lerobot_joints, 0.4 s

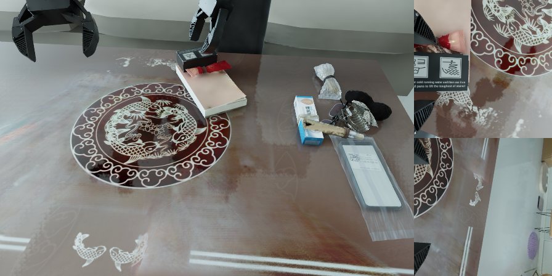R joints 9 -10 -17 -115 9 44 41, 472 -337 191, 78 23 -58, 28 -96 0, 94. L joints -42 19 -95 -107 84 48 54, 189 -110 79, 19 -35 -92, -86 -51 1, 73. Camera 893 -14 493, -66 -7 -75, -11 99 1
{"right_j1.pos": 9.3, "right_j2.pos": -9.7, "right_j3.pos": -16.9, "right_j4.pos": -115.1, "right_j5.pos": 9.1, "right_j6.pos": 44.3, "right_j7.pos": 40.7, "right_grip.pos": 100, "left_j1.pos": -42.0, "left_j2.pos": 18.7, "left_j3.pos": -94.8, "left_j4.pos": -106.7, "left_j5.pos": 83.8, "left_j6.pos": 48.0, "left_j7.pos": 53.8, "left_grip.pos": 78}

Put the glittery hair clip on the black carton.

{"right_j1.pos": 9.3, "right_j2.pos": -9.7, "right_j3.pos": -16.9, "right_j4.pos": -115.1, "right_j5.pos": 9.1, "right_j6.pos": 44.3, "right_j7.pos": 40.7, "right_grip.pos": 100, "left_j1.pos": -41.2, "left_j2.pos": 32.2, "left_j3.pos": -90.3, "left_j4.pos": -114.0, "left_j5.pos": 87.5, "left_j6.pos": 43.5, "left_j7.pos": 54.7, "left_grip.pos": 100}
